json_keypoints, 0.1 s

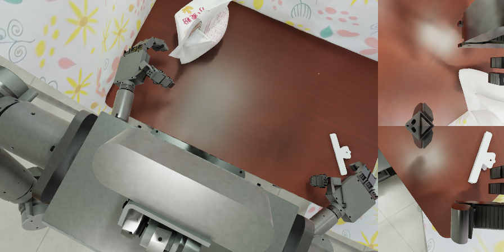R 240 -450 53, 14 15 -98, -45 89 8, 123, tips -60 -29 152, -104 -171 146, -78 -189 143, -6 -90 63. L 322 228 112, 19 -71 -68, 67 60 -44, 124, tips -61 49 146, -93 188 127, -71 214 122, -11 105 33. Camera 64 3 932, 15 7 -99, 44 -90 0
{"right": {"points": [223.3, -468.2, 170.2, 272.4, -513.4, 47.4, 207.5, -386.2, 58.2], "thumb": [-59.9, -29.3, 151.7], "index": [-104.2, -171.4, 145.7], "middle": [-77.9, -189.3, 142.6], "ring": [-5.6, -89.8, 63.3]}, "left": {"points": [298.8, 313.3, 193.4, 370.1, 271.6, 80.5, 273.7, 185.2, 143.0], "thumb": [-61.5, 49.4, 146.1], "index": [-92.5, 188.4, 127.1], "middle": [-70.6, 214.1, 121.8], "ring": [-10.9, 104.8, 32.7]}}

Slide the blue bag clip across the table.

{"right": {"points": [222.5, -467.9, 167.2, 271.7, -513.2, 44.5, 206.5, -386.2, 55.0], "thumb": [-60.5, -29.5, 151.8], "index": [-104.6, -172.0, 145.6], "middle": [-77.8, -189.1, 142.6], "ring": [-5.7, -89.7, 63.0]}, "left": {"points": [298.8, 313.1, 193.2, 370.1, 271.5, 80.3, 273.6, 184.9, 142.9], "thumb": [-61.3, 50.0, 145.9], "index": [-92.9, 188.9, 127.0], "middle": [-70.5, 214.0, 121.9], "ring": [-11.0, 104.8, 32.3]}}
